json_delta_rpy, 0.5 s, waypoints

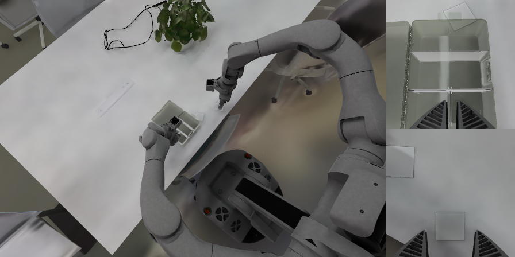R 482 -264 56, 0 0 -100, 50 -87 0, 60. L 550 30 47, 0 -33 -94, -100 1 0, 12. Camera 308 199 1093, 18 -23 -96, -78 -63 0

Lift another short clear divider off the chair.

{"right": {"position": {"x": 0.0, "y": 0.2, "z": 0.4}, "grip": 0.51}, "left": {"position": {"x": -1.2, "y": -5.9, "z": 45.4}, "rotation": {"roll": -2.1, "pitch": 1.2, "yaw": 3.6}, "grip": 0.25}}
